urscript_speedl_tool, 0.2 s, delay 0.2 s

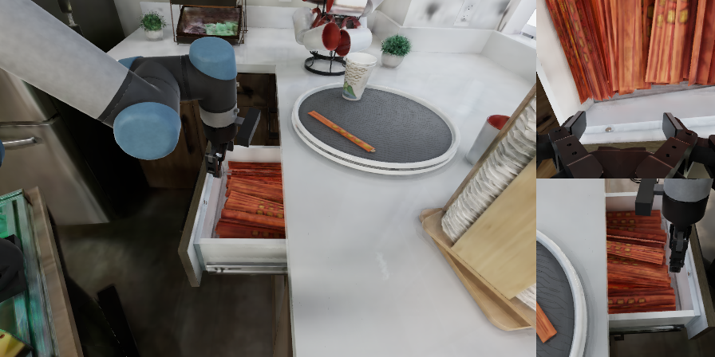R -101 433 519, -5 98 21, -24 19 -95, 85. Camera 407, 2 69 73, 100 -3 0

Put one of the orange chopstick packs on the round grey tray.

speedl(in_tool([-0.002, 0.002, 0.056, 0.00, -0.09, -0.03]), a=5)
rq_move(120)
